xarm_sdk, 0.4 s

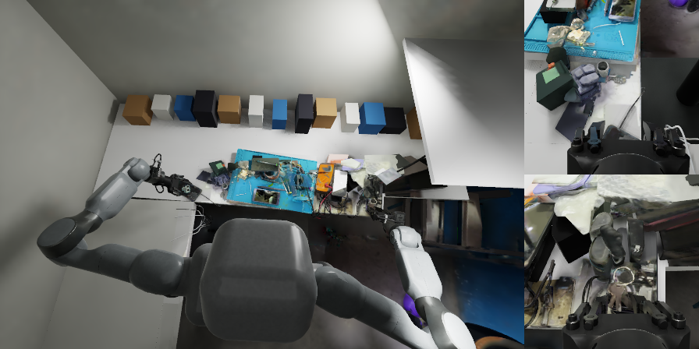R 328 -597 65, 57 0 -82, 1 -100 1, 35. L 369 349 120, 0 -55 -84, -100 0 1, 58. Camera 61 -42 1257, 33 2 -94, 5 -100 0
right.set_servo_cartesian([328.5, -597.4, 64.7, 179.7, -34.7, 0.6])
right.set_gripper_position(334)
left.set_servo_cartesian([369.4, 348.6, 119.7, 179.6, -33.2, -89.6])
left.set_gripper_position(550)

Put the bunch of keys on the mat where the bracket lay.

right.set_servo_cartesian([324.3, -548.6, 116.9, 179.8, -35.3, 6.2])
right.set_gripper_position(0)
left.set_servo_cartesian([368.9, 348.6, 119.8, 179.5, -33.2, -89.6])
left.set_gripper_position(555)
